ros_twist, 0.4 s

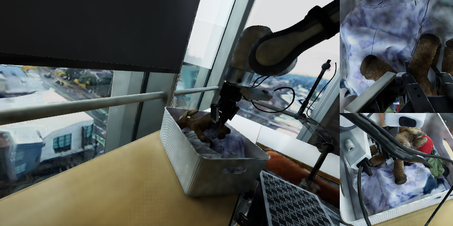R 550 -29 189, 1 0 -100, 29 96 0, 28. Camera 376 561 408, 53 -77 -35, -74 -62 25

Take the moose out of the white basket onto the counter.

twist: {linear: {x: 0.040, y: -0.094, z: 0.230}, angular: {x: -0.01, y: 0.00, z: 0.04}}
gripper: {position: 0.000}
